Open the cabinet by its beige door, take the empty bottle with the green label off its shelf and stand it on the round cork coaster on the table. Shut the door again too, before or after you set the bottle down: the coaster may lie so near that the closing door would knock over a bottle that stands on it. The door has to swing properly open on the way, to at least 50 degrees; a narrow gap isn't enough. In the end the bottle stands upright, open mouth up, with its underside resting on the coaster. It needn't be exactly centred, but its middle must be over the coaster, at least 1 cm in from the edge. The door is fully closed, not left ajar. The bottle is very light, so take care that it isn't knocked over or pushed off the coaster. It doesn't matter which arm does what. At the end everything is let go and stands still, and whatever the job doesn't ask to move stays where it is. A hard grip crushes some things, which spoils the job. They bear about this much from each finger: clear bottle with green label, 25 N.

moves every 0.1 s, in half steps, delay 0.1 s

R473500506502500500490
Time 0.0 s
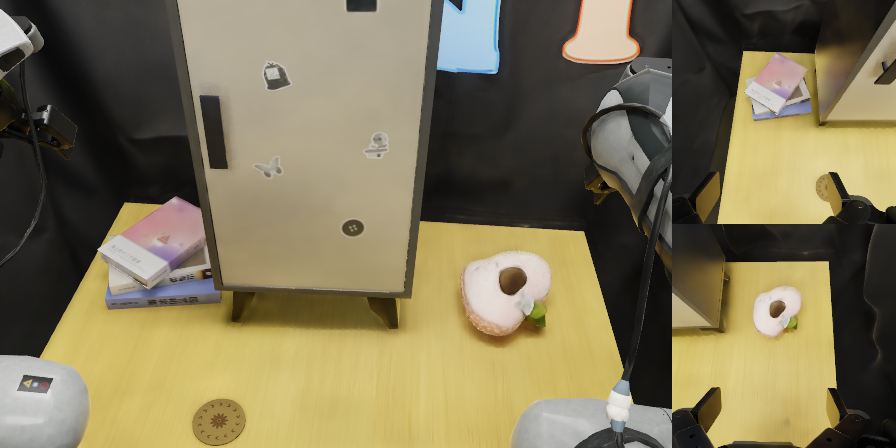C541 R598638416503589545600501491090e567590269 L406632432505587549600498493090e407592281

R448502514502500500490
R419502521504500499491
R400502528507502503500
R394502529509502502500
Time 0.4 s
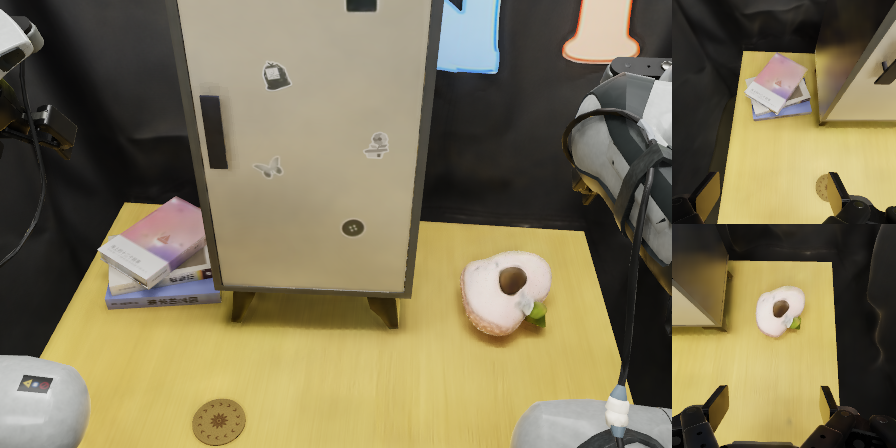C541 R591638417504589545600499492080e568590269 L406632432505587549600498493090e407592281

R396502529509502504500
R398502528509502504500
R398502528509502504500
R420502525507504504500
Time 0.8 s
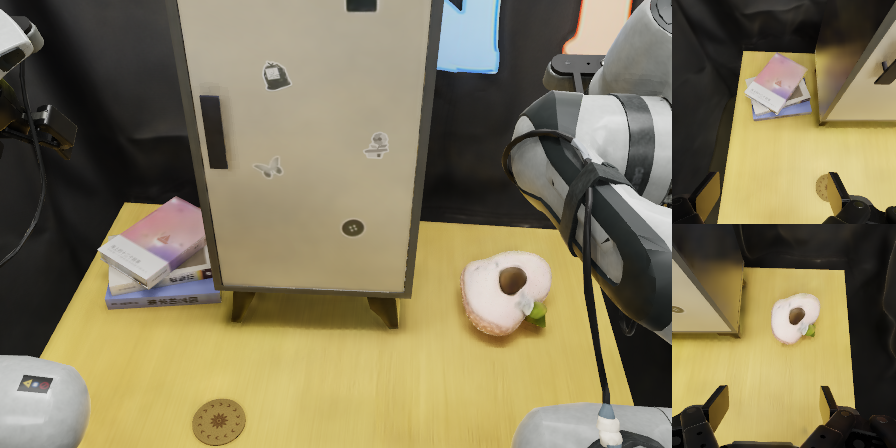C541 R578638420505588547600498493080e569590269 L406632432505587549600498493090e407592281

R420504525505504505500
R416504528506504507500
R405504533506502507500
R418502528505502505500
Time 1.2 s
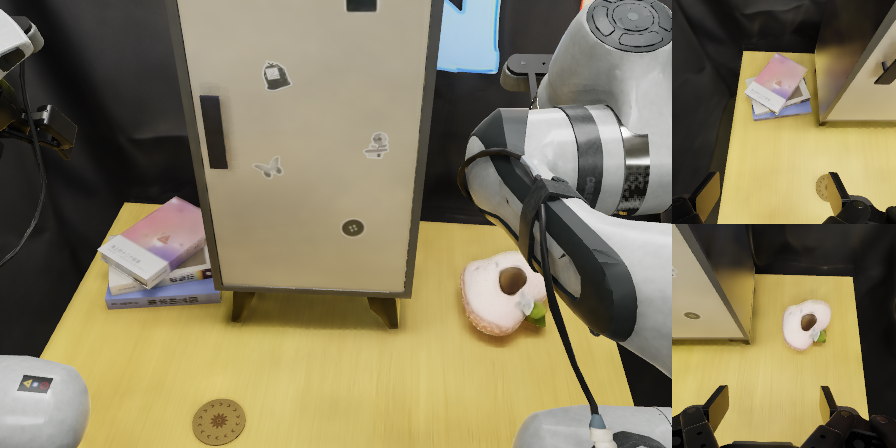C541 R565639423505586551600498493080e569589270 L406632432505587549600498493090e407592281

R414500528505502505500
R408496530506502507500
R397494535506502507500
R412494529504502507500
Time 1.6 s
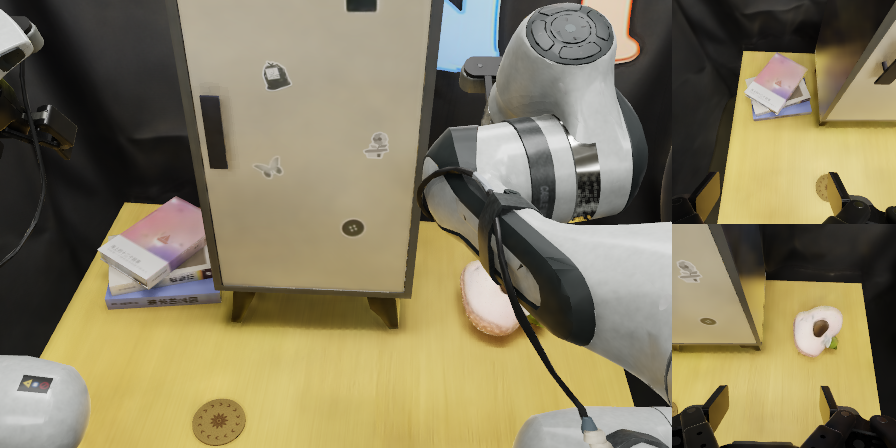C541 R554640426506584553600498493080e569586272 L406632432505587549600498493090e407592281

R411496531504502507500
R407496532504502507500
R397496535504502507500
R412498529502502508500
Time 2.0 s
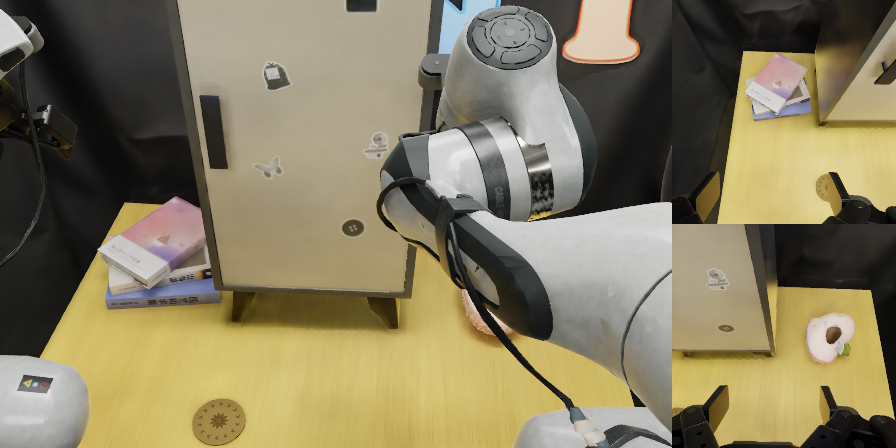C541 R543640429506583555600497493080e567583276 L406632432505587549600498493090e407592281

R410498529502502508500
R409496534504502507500
R402496538504502507500
R420496533503504505500
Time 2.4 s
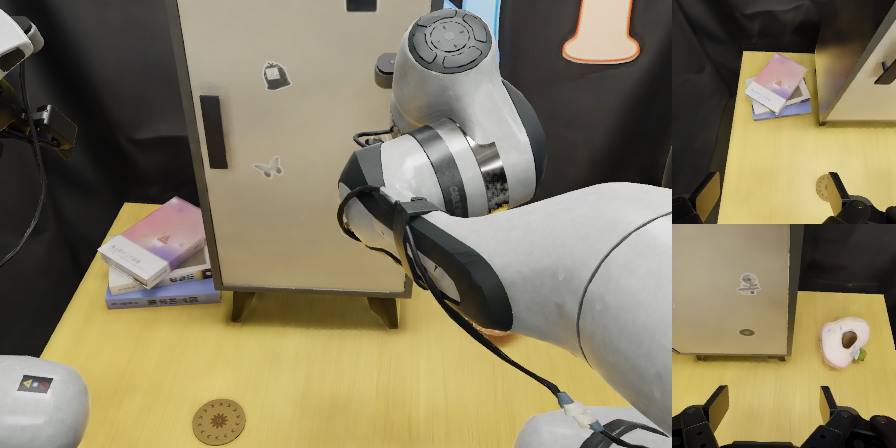C541 R530640432505582557600498494080e564580281 L406632432505587549600498493090e407592281

R418496534503504505500
R414496537503504505500
R404494539505504505500
R421494533503504505500
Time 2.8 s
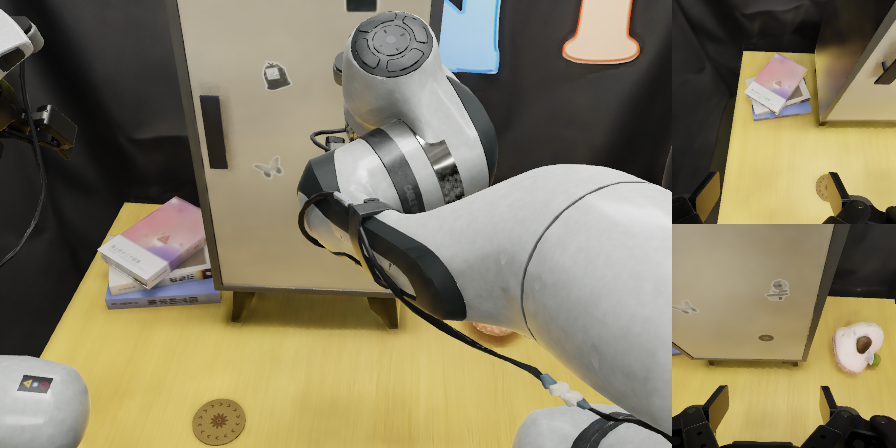C541 R518641435505581559600498494080e560577286 L406632432505587549600498493090e407592281

R420494535505502505500
R418494538505502503500
R409494540507502503500
R424494536504504501500
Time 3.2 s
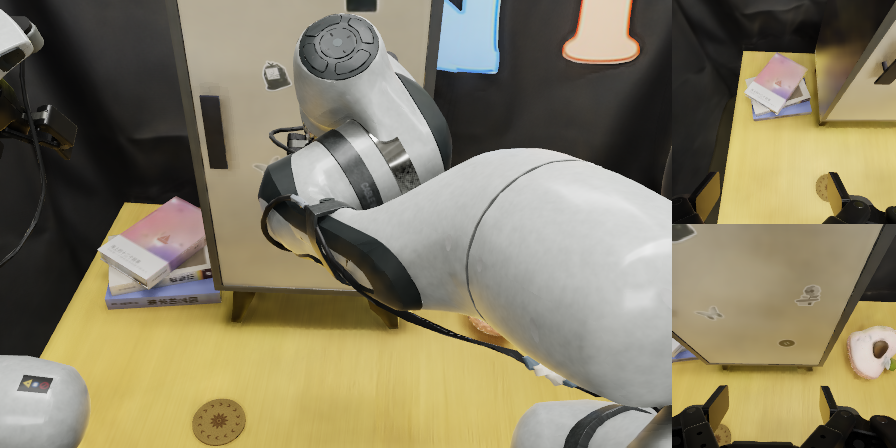C541 R506641437504580560600499494080e555576291 L406632432505587549600498493090e407592281

R420494537505502503500
R417492538505502503500
R407492540507502503500
R422492535505502503500
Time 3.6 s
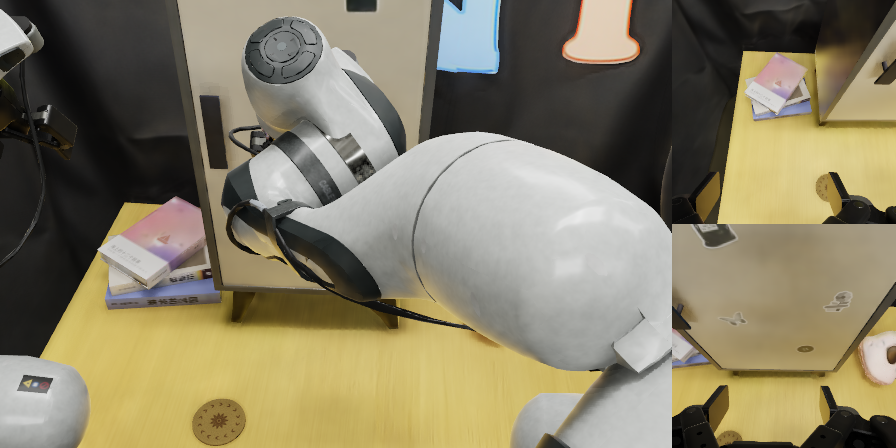C541 R495642441504579562600499494080e550574297 L406632432505587549600498493090e407592281

R420492537505502503500
R417492540507502503500
R407492542507502503500
R422492537505502503500
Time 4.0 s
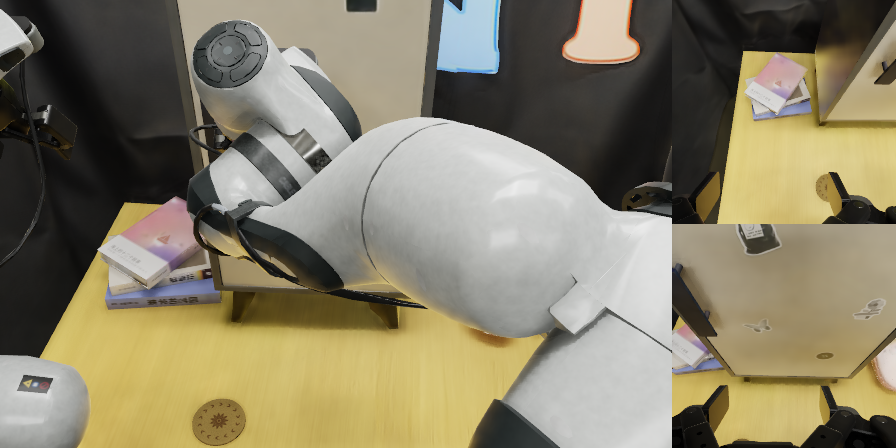C541 R483642444505577564600498494080e544574303 L406632432505587549600498493090e407592281

R423490541505502503500
R422490543505502503500
R413490547505502503500
R429490539505502503500
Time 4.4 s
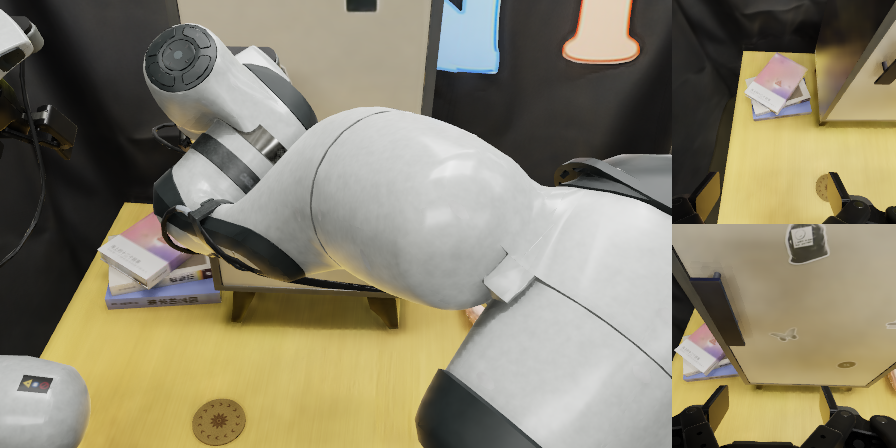C541 R471643448504575565600499495080e538575310 L406632432505587549600498493090e407592281

R433490549505504503500
R437490556504504501500
R436492560504504501500
R456494574504506499500
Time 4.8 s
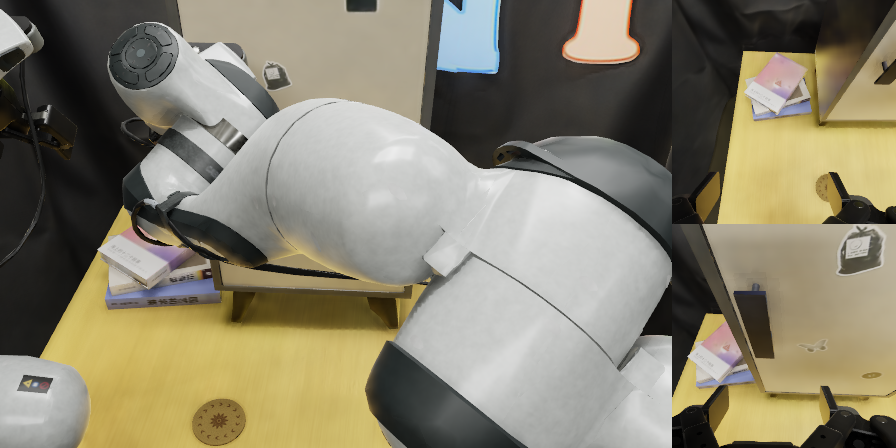C541 R462644454503575566600500496080e532577317 L406632432505587549600498493090e407592281

R475496578506506499500
R489498575506506499500
R497500566505506497500
R497500558505504497500
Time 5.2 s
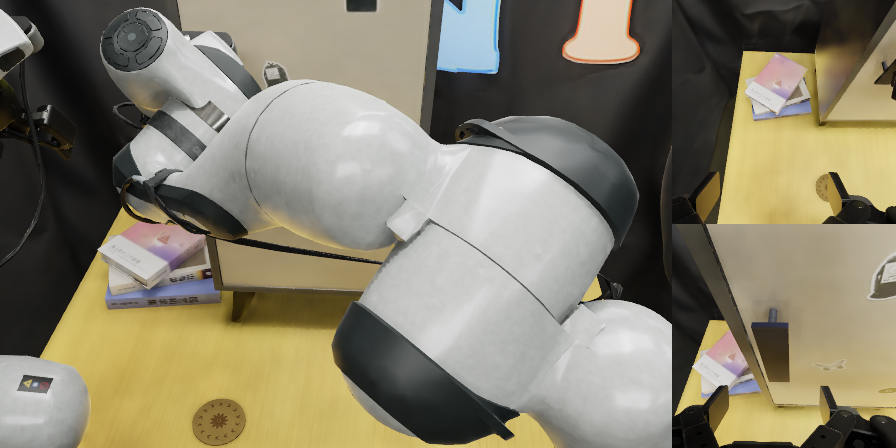C541 R457645464502575566600501495080e527580326 L406632432505587549600498493090e407592281

R495500548505502497500
R494500543505502497500
R492500535505502497500
R491498533505502497500
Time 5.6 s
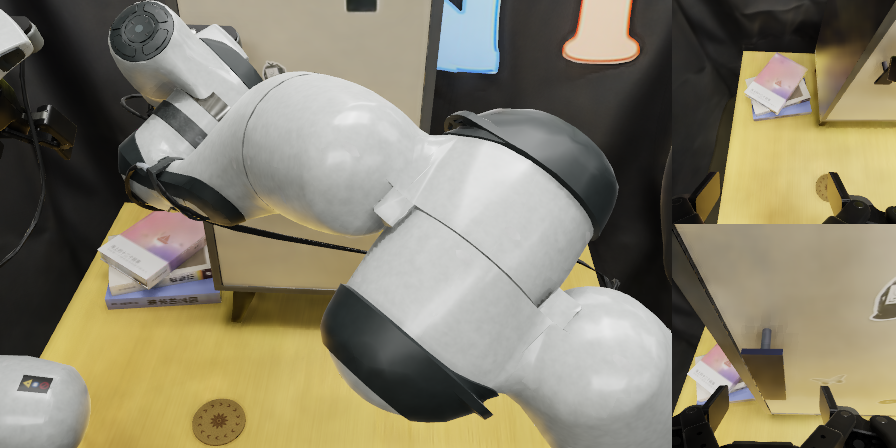C541 R458645470503575566600501494080e525581330 L406632432505587549600498493090e407592281

R491498533505502497500
R492500535
R492500535
R493500530
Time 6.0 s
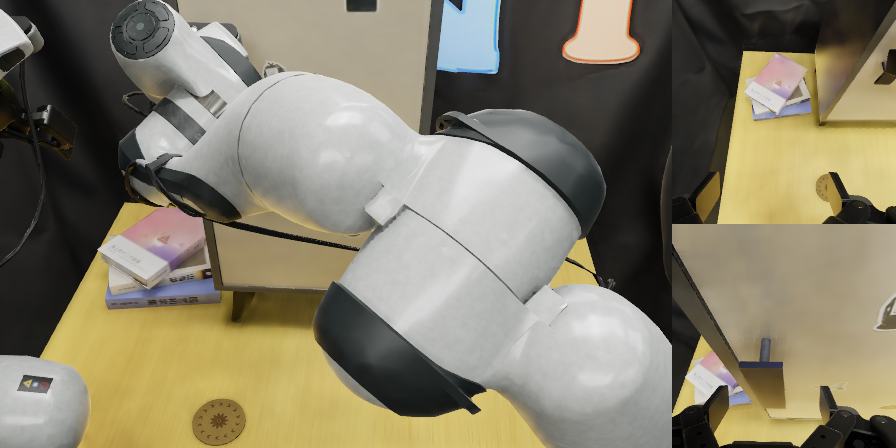C541 R458645472504574567600500494080e524582332 L406632432505587549600498493090e407592281

R491498525
R490498519
R489498515
R489498515
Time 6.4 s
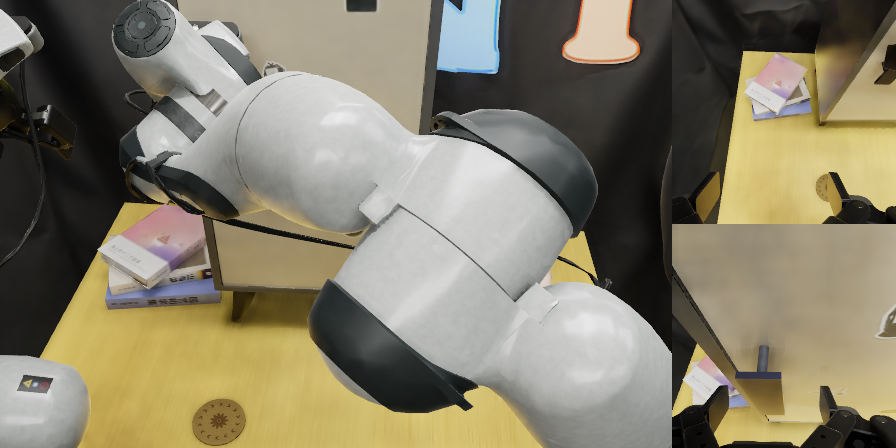C541 R458646474504574567600500494080e523583333 L406632432505587549600498493090e407592281

R489496515
R491496514
R496498511
R499500506
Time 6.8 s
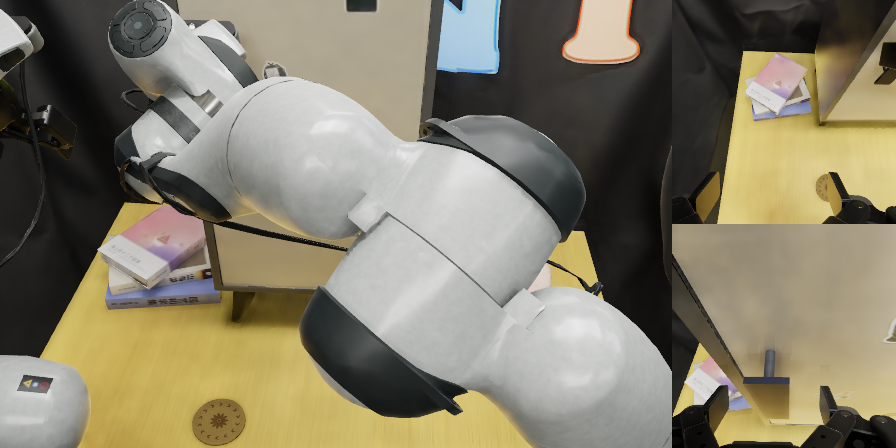C541 R457645475504574568600500494080e522584333 L406632432505587549600498493090e407592281

hold
R504496499
R503494497
R503494497
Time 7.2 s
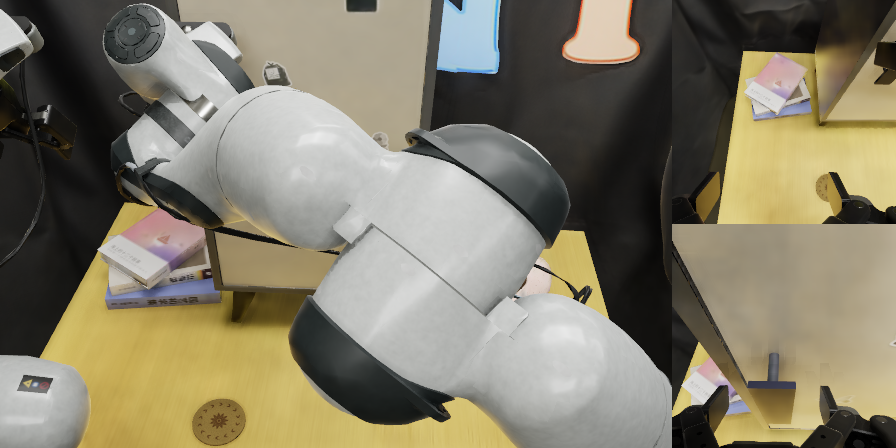C541 R456646476505573569600499494080e520586333 L406632432505587549600498493090e407592281

R503498497
R503500495
R503502493
R503502493
R501500494
R501500494499498502460
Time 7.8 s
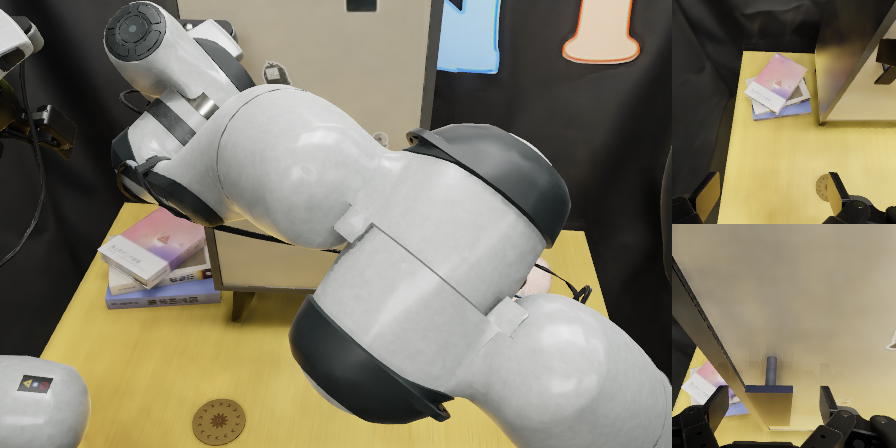C541 R457645476505572569600499493080e520586333 L406632432505587549600498493090e407592281

R501500494499498502460
R501500494499498502460
R501500494499498502460
R501502494498498500460
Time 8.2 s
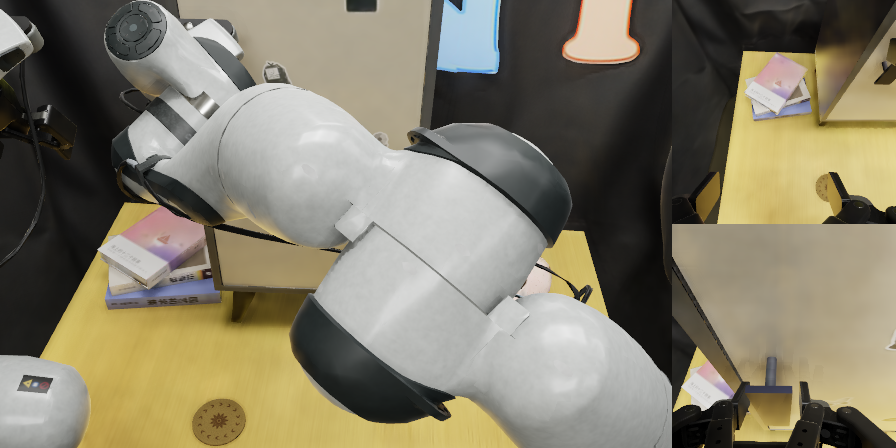C541 R457645476505573569600499493042e520586333 L406632432505587549600498493090e407592281

R501502496498500500463
R504504481498494500470
R504504466500490500470
R508504438500478500470
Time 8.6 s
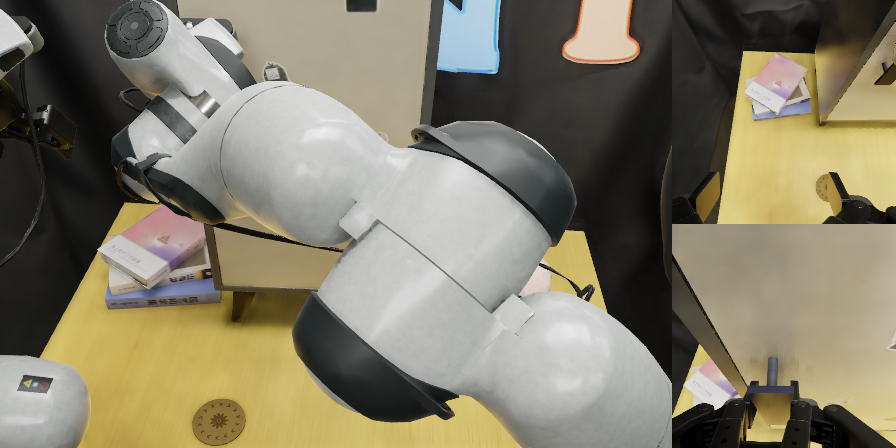C541 R456645475504573568600499495031e521585332 L406632432505587549600498493090e407592281

R511504417500470500490
R512504429500476500490
R517504422500472500490
R522502421500470500490
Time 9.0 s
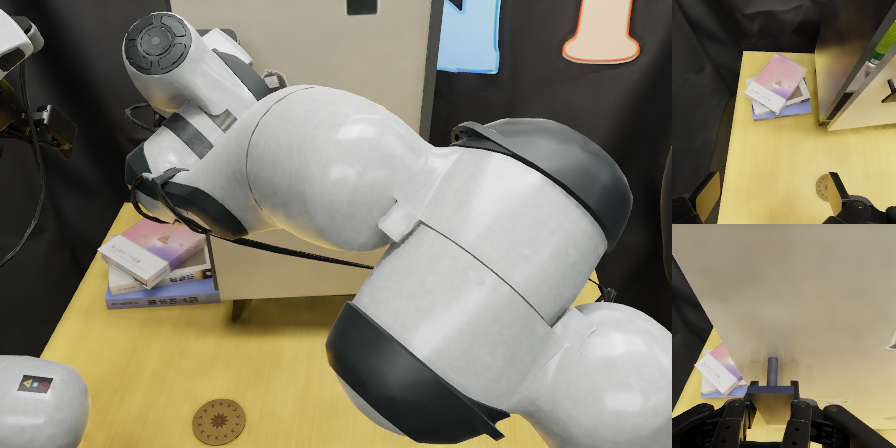C541 R457645465496573568600499506031e528579325 L406632432505587549600498493090e407592281

R523502416500468502490
R531502413500466502490
R537502413500466502490
R538502417500466502490
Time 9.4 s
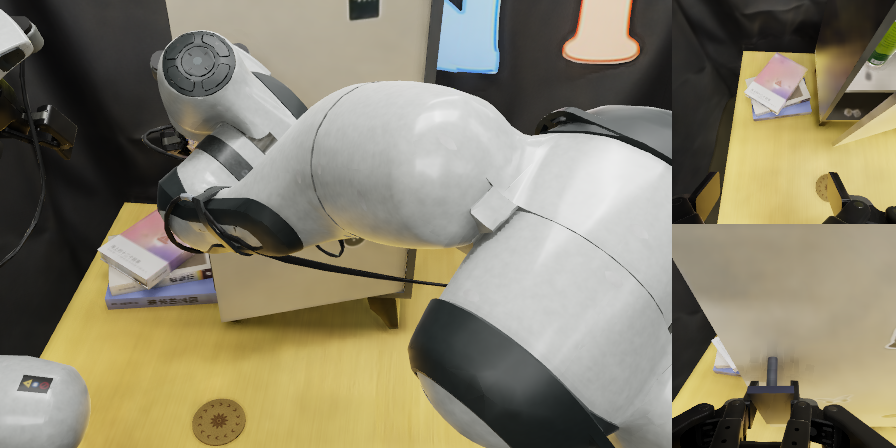C541 R460645454487573567598499520031e538573319 L406632432505587549600498493090e407592281

R543502422502466501490
R546502423502466501490
R549500427502468501490
R555500427502468501490
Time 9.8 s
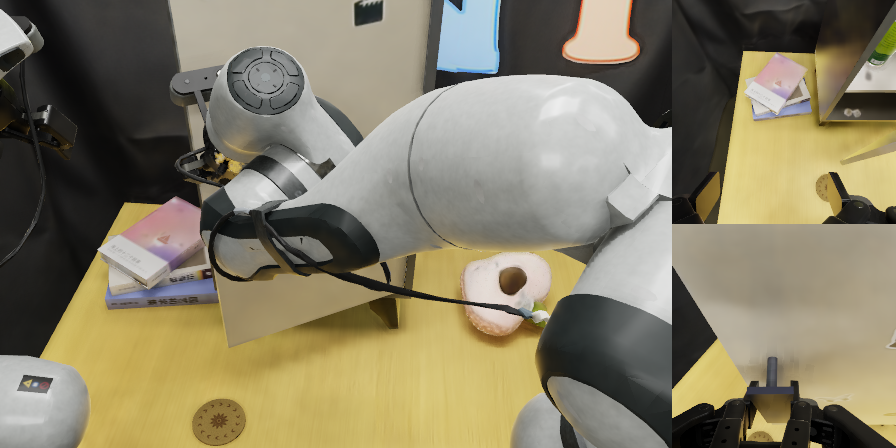C541 R466645439473574561591500540031e555568314 L406632432505587549600498493090e407592281

R561500426504468501490
R566500425506470499490
R576500420508470498490
R585500418508468498490
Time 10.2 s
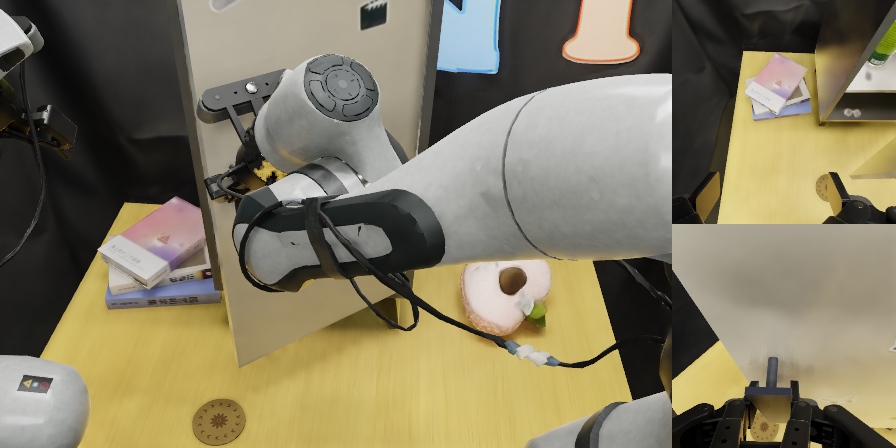C541 R472645430461574554583503556031e569566310 L406632432505587549600498493090e407592281

R588500420508468498490
R595500422506468499490
R600500427506468499490
R601500431505470497490
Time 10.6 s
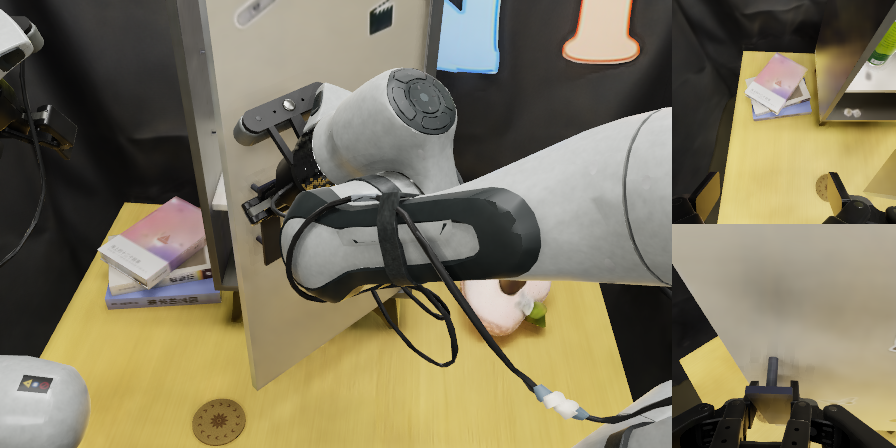C541 R481645420451573547571502570031e586567306 L406632432505587549600498493090e407592281

R606500434503468497490
R610500437503468497490
R612500443504468499490
R607498450504472501490
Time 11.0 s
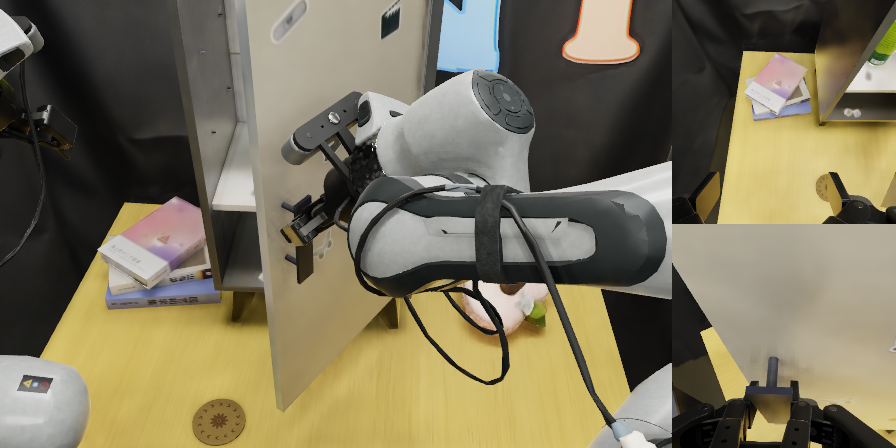C541 R492645411444574538557501582031e603573301 L406632432505587549600498493090e407592281

R598498461504478501490
R583498470504484501490
R571498477504488499490
R560498484505492497490
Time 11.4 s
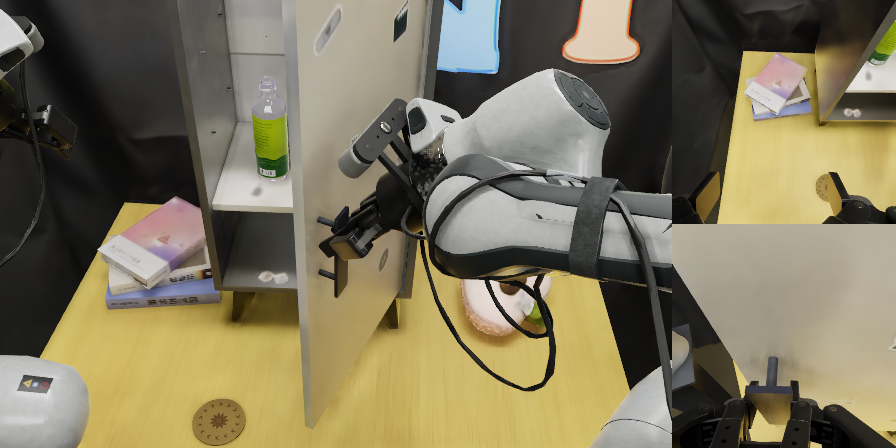C541 R503645405438573529544502590031e616582294 L406632432505587549600498493090e407592281

R553498488505496497490e514546445
R549498490505498497490e508542449
R547498491505498497490
R545498491505498497490
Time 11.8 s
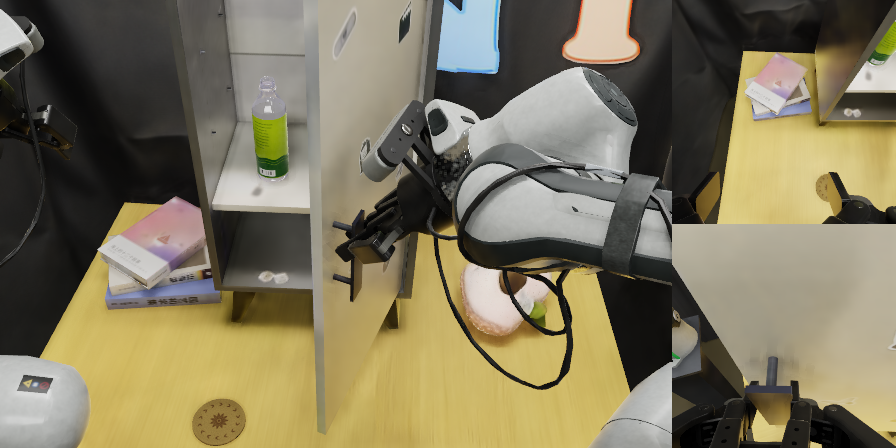C541 R507645403436573525539502592031e619586291 L406632432505587549600498493090e407592281

R545498491505498497490
R545498491505498497490
R540498495505500497490
R536498496505502497490
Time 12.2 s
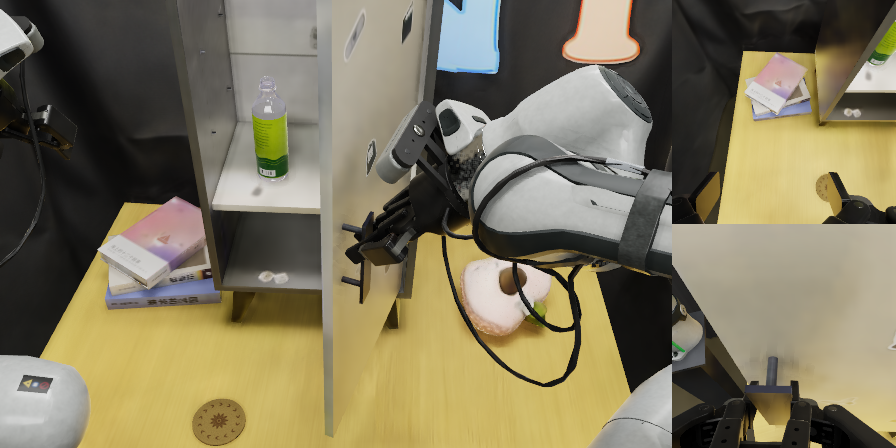C541 R510645402435573523536503593031e620588289 L406632432505587549600498493090e407592281

R530498497505504497490
R528498497505504497490
R526498498505504495490
R526498498505506495490e496524464
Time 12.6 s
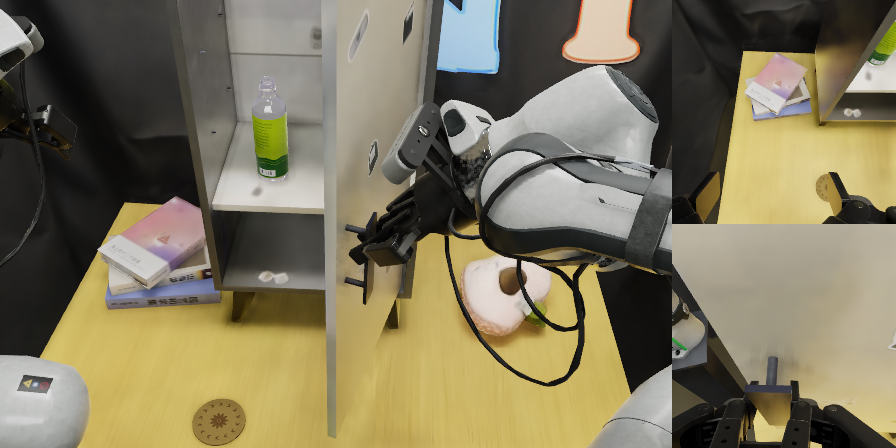C541 R511645402435572522535503594031e620589289 L406632432505587549600498493090e407592281

R524498498505506497490
R520498499505506497490
R515498501503506497490
R507498503
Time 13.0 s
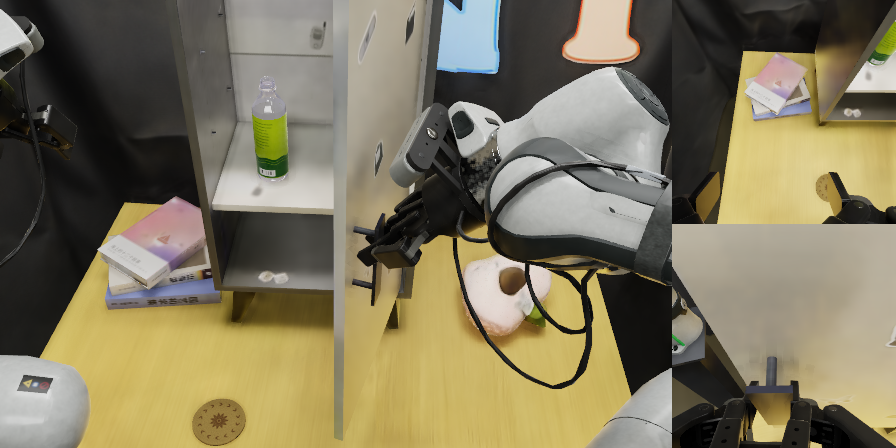C541 R514645401436573524535501594031e620592286 L406632432505587549600498493090e407592281

R501498504
R495498505
R495498505
R495496505
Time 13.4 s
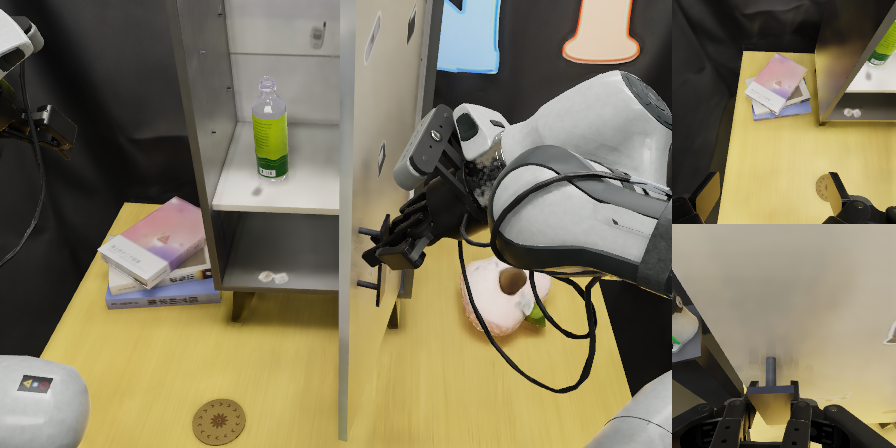C541 R515645401437573525537499593031e620593283 L406632432505587549600498493090e407592281

R495496503
R495496503
R495496503
R495496503
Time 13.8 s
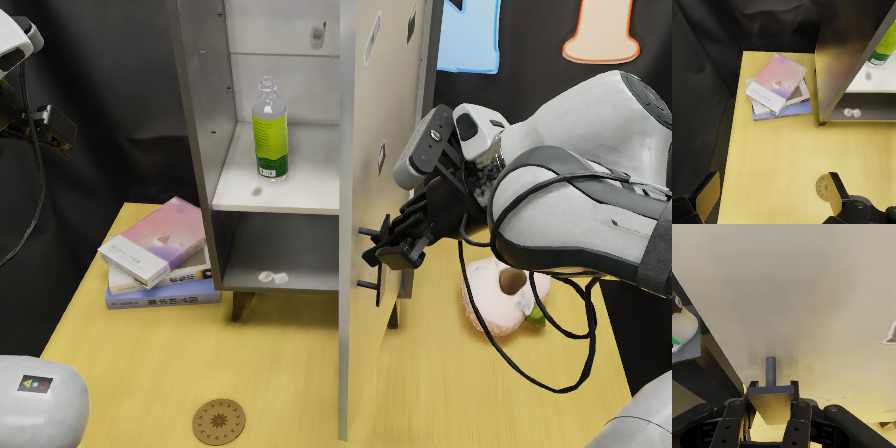C541 R515645401437573526537499593031e620593283 L406632432505587549600498493090e407592281

R495496503
R495496503 L521502509502502500470
R495496503 L543504517502502500470
R495496503 L570506529504504501472
R495496503 L591508536506504499490
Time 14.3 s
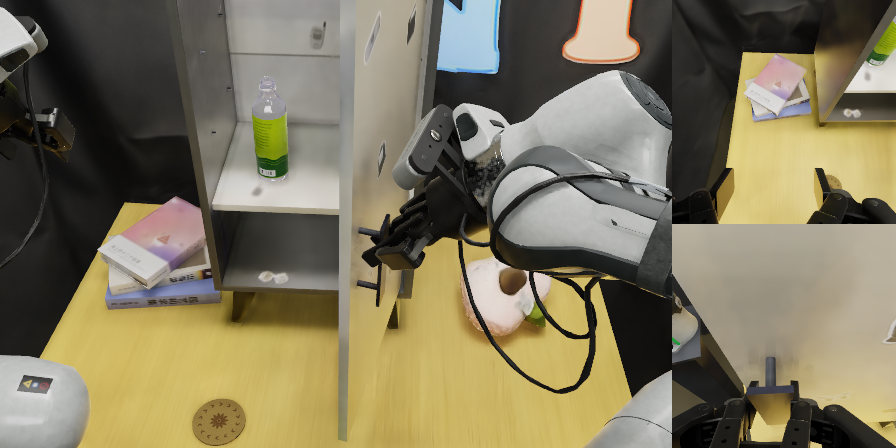C541 R515645401437573526537500593031e620593284 L408632433505587550600499492065e407592281

R495496503 L591510536505504497500
R495496503 L591510538505504497500
R497496503 L591510538505504497500
R497496505 L594510540507504496500
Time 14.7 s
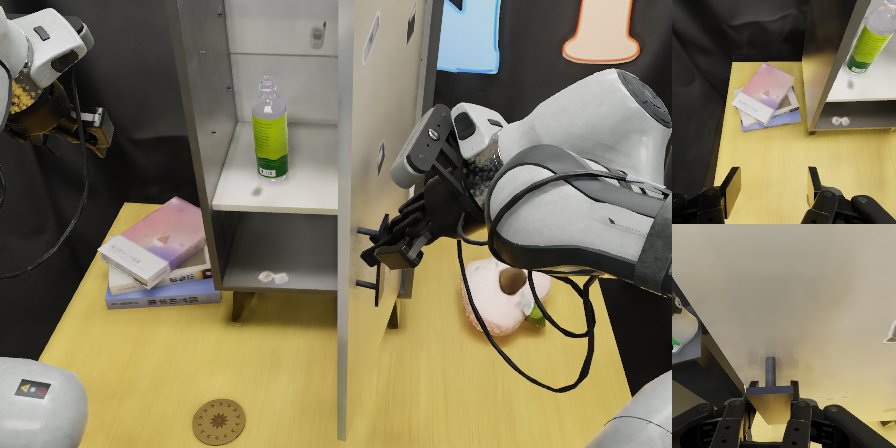C541 R515645401437574525538500593031e620592284 L420634438505585552599500490060e406588284

R499496504 L598510541505506497500
R499496504 L600510540505506497500
R501496504 L598510541505506495500
R501496504 L597508547505504495500
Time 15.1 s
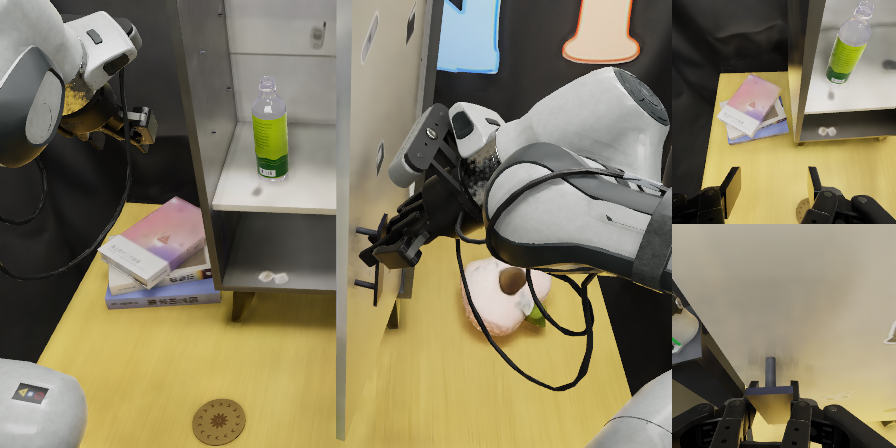C541 R514645401438574525538501593031e620592285 L433635444507583555599501486060e406583290

R501496504 L596504551505504495500
R501496504 L595502556505504495500
R501496504 L595502562503504495500
R501496504 L594502566503506495500
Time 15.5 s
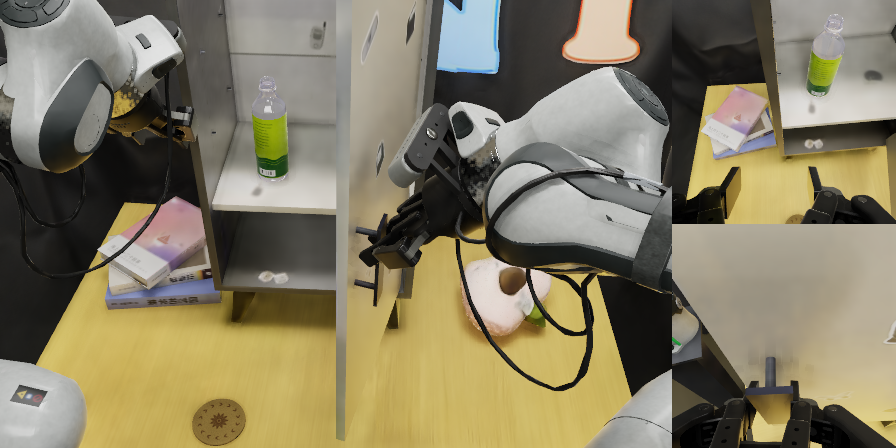C541 R514645401438574525538501593031e620592285 L444637449508581558599502484060e408578296

R501496504 L592504569503506495500
R501496504 L584504577503504495500
R501496504 L577504583503504495500
R501496504 L566504589
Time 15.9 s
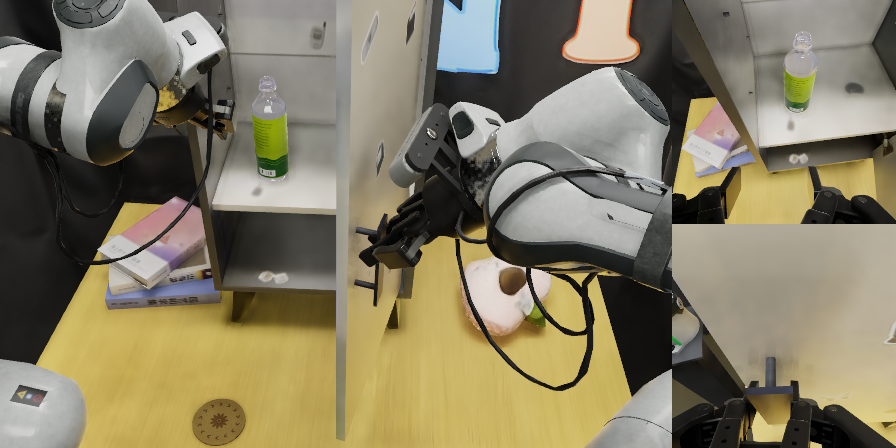C541 R514645401437574524537501593031e620592285 L458639458511579560598501480060e412571309

R501496504 L552504599503502497500
R501496504 L541504605
R501496504 L533504605504502501500
R501496504 L525502599
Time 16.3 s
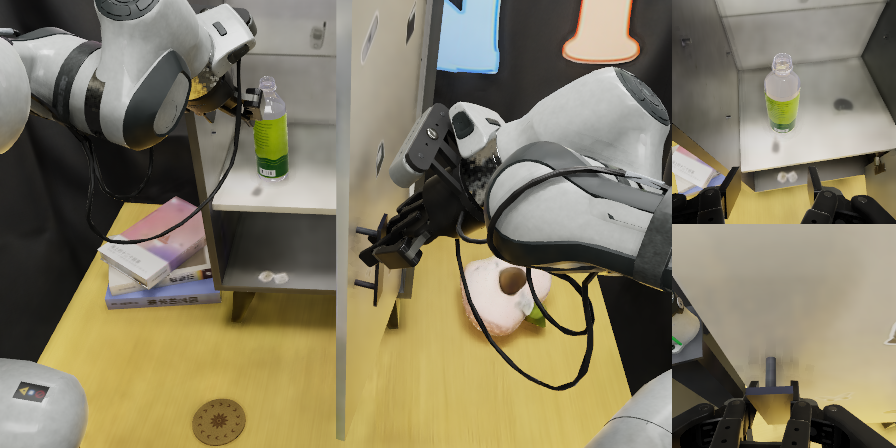C541 R514645401437574524537501593031e620592285 L466640469514578561598500478060e416566323

R501496504 L521500590
R501496504 L518496576
R501496504 L515494564504500499500
R501496504 L511492547
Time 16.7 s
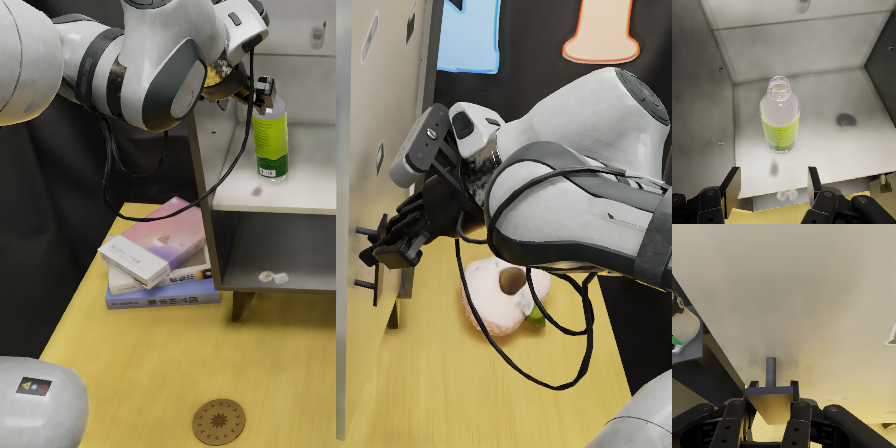C541 R514645401437574524536500593031e620592285 L469642480515578561597500477060e418564335

R501496504 L507492539
R501496504 L506492534
R501496504 L504490534
R501496504 L506492534
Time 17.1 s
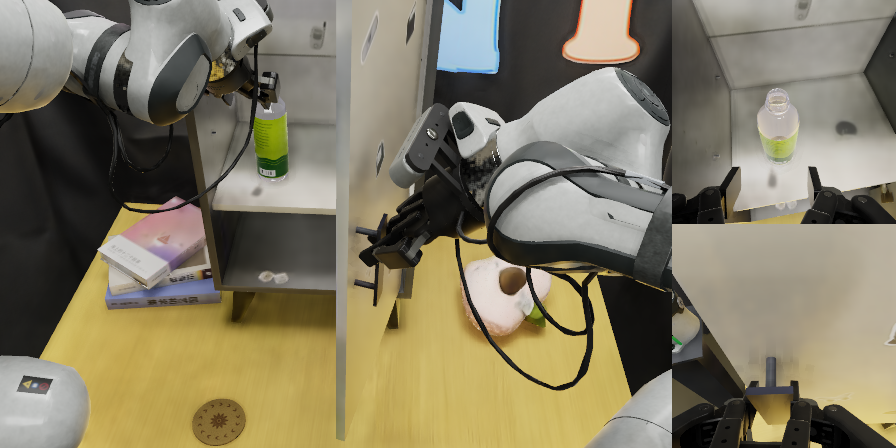C541 R514645401437574524536500593031e620592285 L470642484515578561597499476060e419564340

R501496504 L506492534
R501496504 L506494535
R501496504 L505494530
R501496504 L504492526
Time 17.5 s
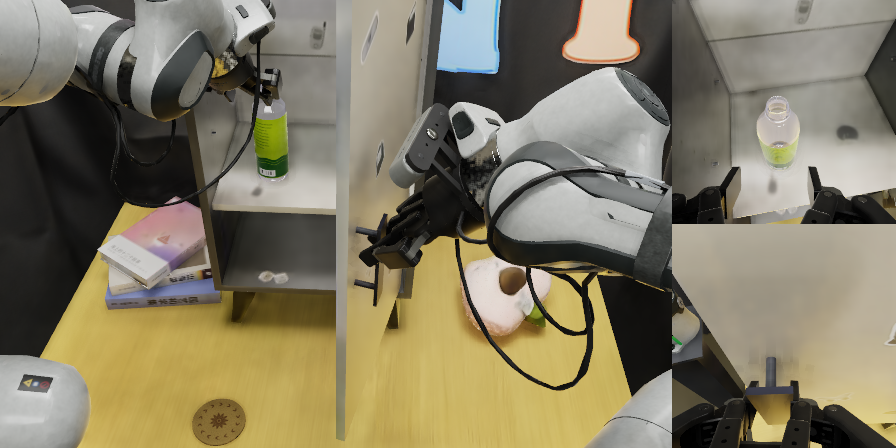C541 R514645401437574524536500593031e620592285 L470643487515577561597500476060e419564343

R501496504 L503492520
R501496504 L500490516
R501496504 L499490515
R501496504 L499490515
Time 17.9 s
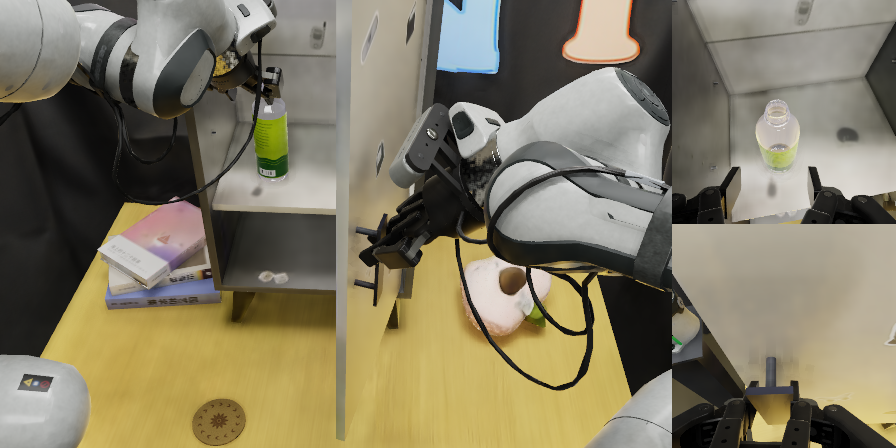C541 R514645401437574524536500593031e620592285 L471643488515577561597499476060e419564344

R501496504 L501492512
R501496504 L502496508
R501496504 L501500504
R501496504
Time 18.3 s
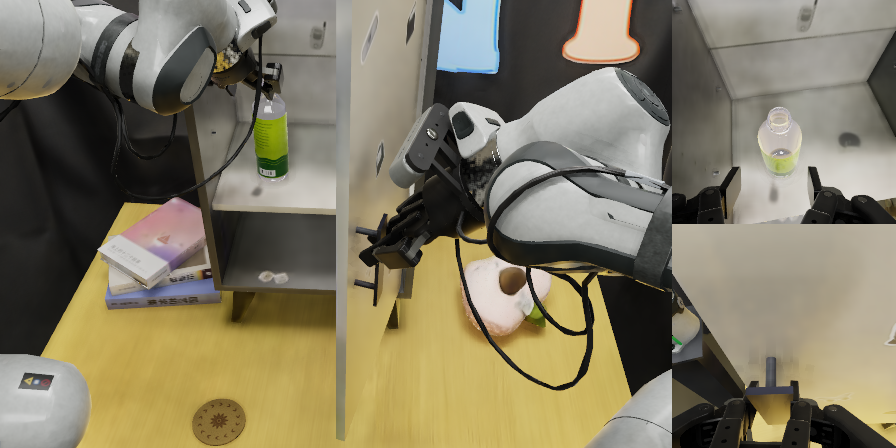C541 R514645401437574524536500593031e620592285 L471641490515577562597500477060e420564345

R501496504
R501496504
R501496504
R501496504
R501496504 L503506512
R501496504 L506512525
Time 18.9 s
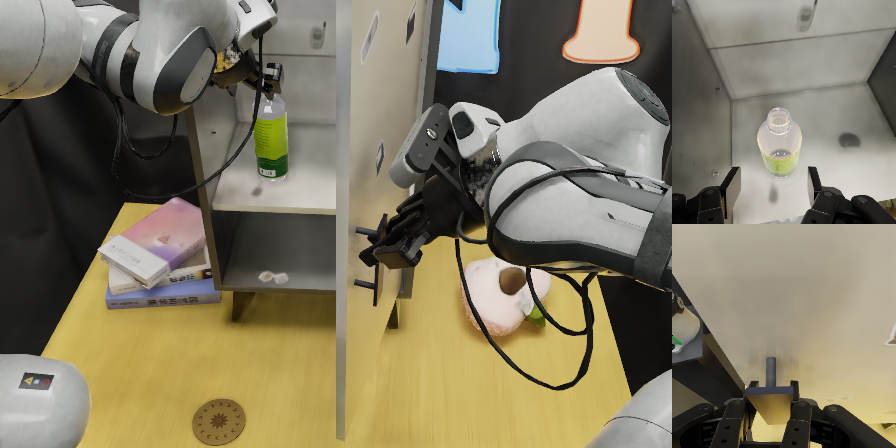C541 R514645401437574524536500593031e620592285 L471642490515577562597500477060e420564346

R501496504 L513522546
R501496504 L516528560
R501496504 L518528559
R501496504 L518526557
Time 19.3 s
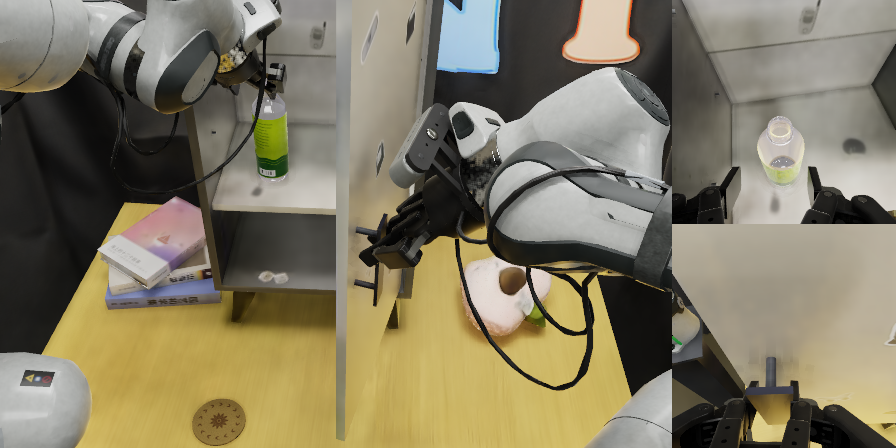C541 R514645401437574524536500593031e620592285 L471644495514577563597501478060e420564351

R501496504 L516520550
R501496504 L516514541
R501496504 L514508534
R501496504 L512506526
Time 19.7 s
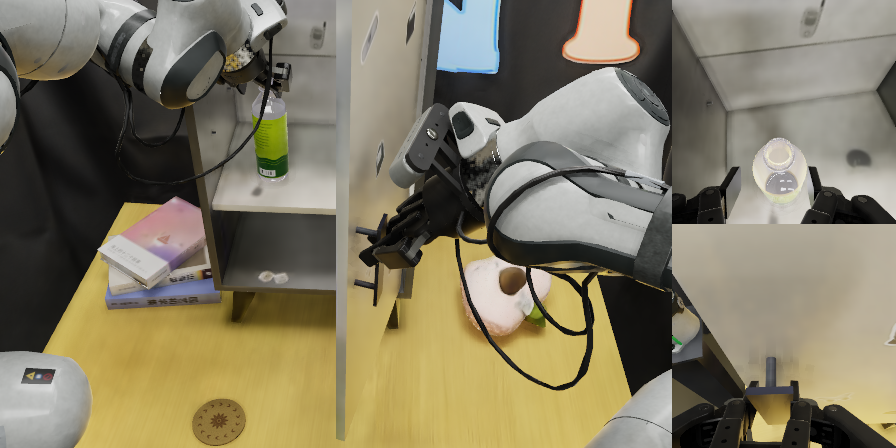C541 R514645401437574524536500593031e620592285 L473648502514577562597500477060e419565360

R501496504 L508504519
R501496504 L508504515
R501496504 L506504515
R501496504 L506506517
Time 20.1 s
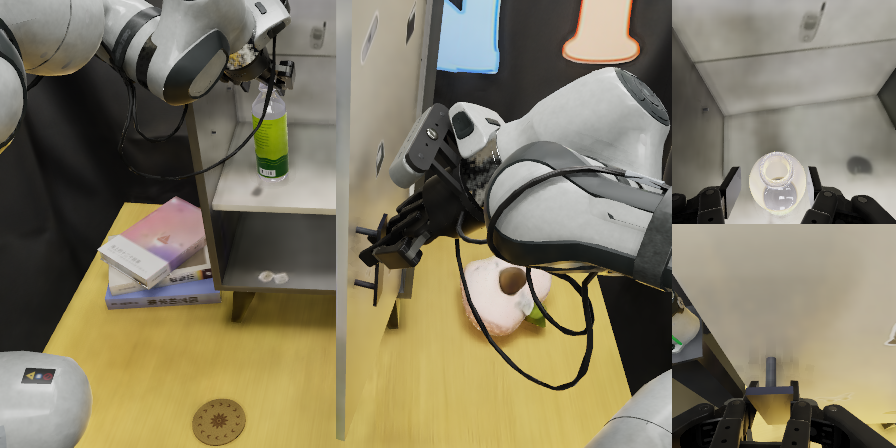C541 R514645401437574524536500593031e620592285 L474648505515577563597500477060e419566364

R501496504 L506506517
R501496504 L505506513
R501496504 L504504507
R501496504 L503502503
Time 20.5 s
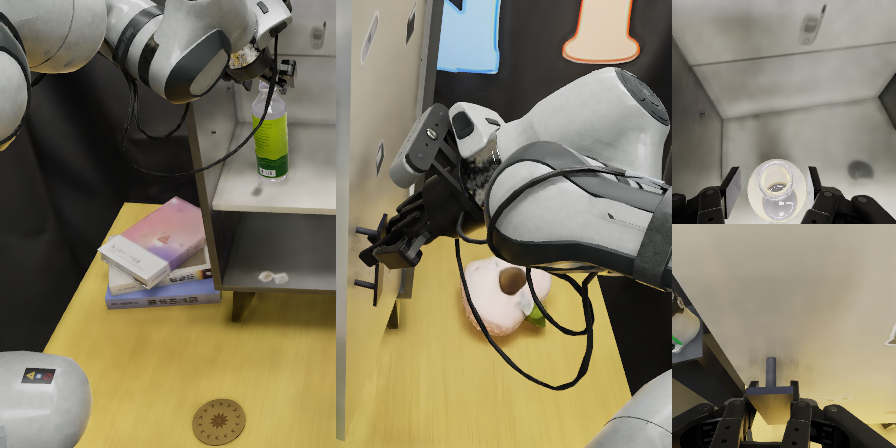C541 R514645401437574524536500593031e620592285 L475649507515577563597500477060e419567366

R501496504
R501496504
R501496504
R501496504
R501496504
R501496504
R501496504
R501496504
R501496504
R501496504
